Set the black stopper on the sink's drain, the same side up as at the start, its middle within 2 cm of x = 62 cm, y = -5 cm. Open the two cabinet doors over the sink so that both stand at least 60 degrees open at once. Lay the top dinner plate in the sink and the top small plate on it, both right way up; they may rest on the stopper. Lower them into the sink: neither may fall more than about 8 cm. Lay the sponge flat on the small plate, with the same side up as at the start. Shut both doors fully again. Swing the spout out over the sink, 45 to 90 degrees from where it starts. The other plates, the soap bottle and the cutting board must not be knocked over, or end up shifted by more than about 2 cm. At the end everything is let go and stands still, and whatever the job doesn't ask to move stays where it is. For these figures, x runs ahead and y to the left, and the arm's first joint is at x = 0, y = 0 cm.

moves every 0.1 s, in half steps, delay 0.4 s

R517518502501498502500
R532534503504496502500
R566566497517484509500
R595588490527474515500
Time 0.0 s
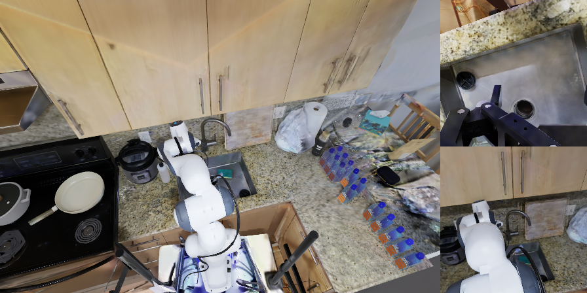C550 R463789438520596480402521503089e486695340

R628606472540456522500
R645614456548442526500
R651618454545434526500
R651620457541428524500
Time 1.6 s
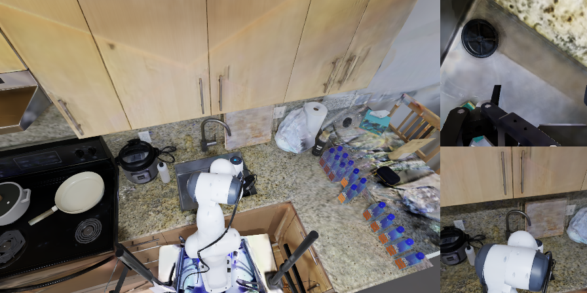C550 R527854445505600500438503422089e493704370

R535556539495486494500
R523526530499492496500
R515504523
R512496519
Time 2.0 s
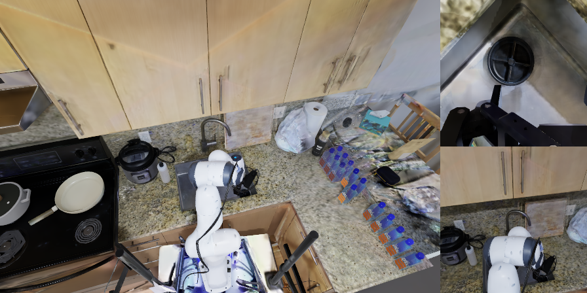C550 R539873453517598490451500413089e491719393

R509494515
R510494513
R509496508
R505498506
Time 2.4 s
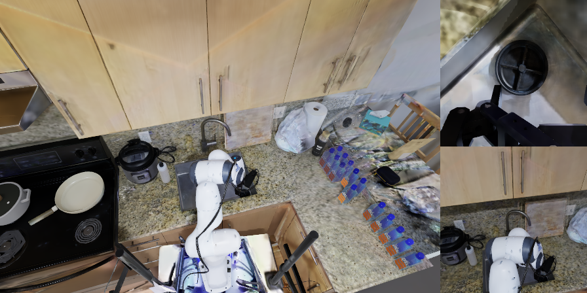C550 R540877456518598489453499412089e491724398

hold
hold
hold
hold
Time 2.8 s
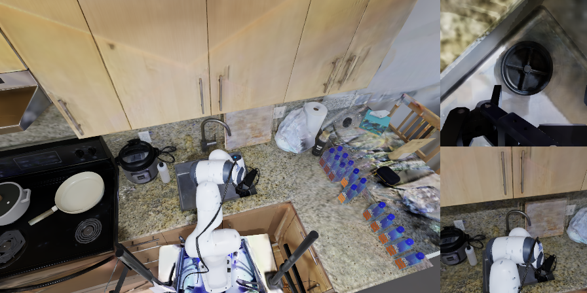C550 R542876457519598490454500411089e491725398

hold
hold
hold
R498522504500494500500
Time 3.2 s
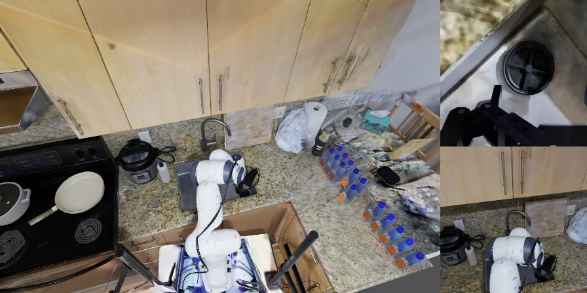C550 R542876457519598491454500411089e492725398

R495546509500488500500
R493576513500486500500
R495598514500486500500
R503602510499490498500
R509598508499494498500
R524576502
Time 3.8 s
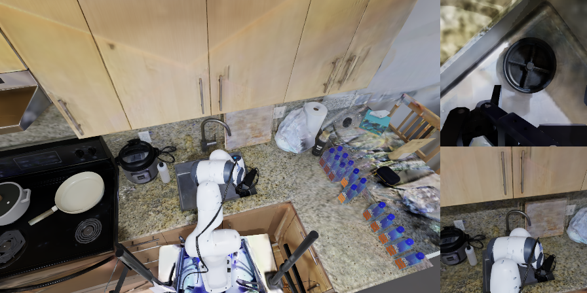C550 R540881458518598492459500409089e493728400

R539554498
R546530495
R551520484
R537512489498500501471
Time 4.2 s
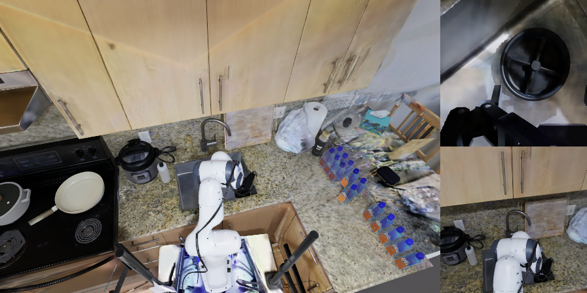C550 R540893458519598492462500408089e495735405

R519508495500500500471
R504506502500500500474
R497506502500498500474
R495506504500498500474
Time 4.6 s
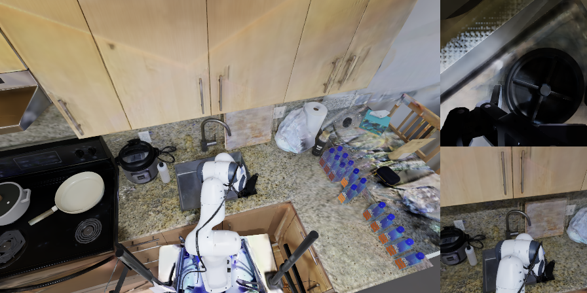C550 R547896456519598492462500408087e498739407

R495506504
R490486507
R483466511
R479452511
R476438508
R483444498
R489456486494504499490
